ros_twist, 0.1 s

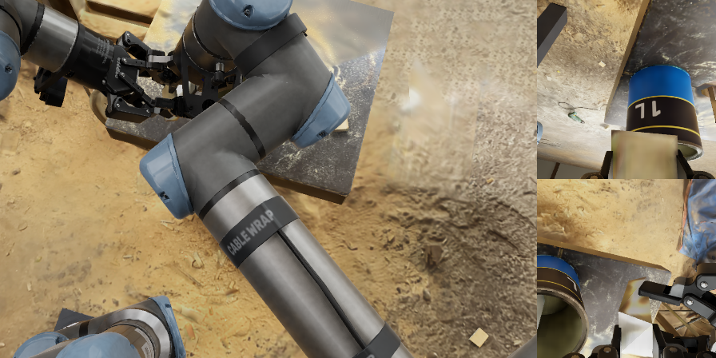R 458 219 856, 0 35 -94, -26 90 34, 28. L 445 240 826, 8 -74 -66, 95 27 -19, 52. Camera 167 28 1586, 25 4 -97, 28 -96 4

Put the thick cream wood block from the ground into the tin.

right_twist: {linear: {x: 0.000, y: 0.006, z: 0.013}, angular: {x: 0.03, y: -0.01, z: 0.02}}
right_gripper: {position: 0.000}
left_twist: {linear: {x: 0.000, y: 0.012, z: -0.009}, angular: {x: 0.00, y: 0.00, z: 0.00}}
left_gripper: {position: 0.012}
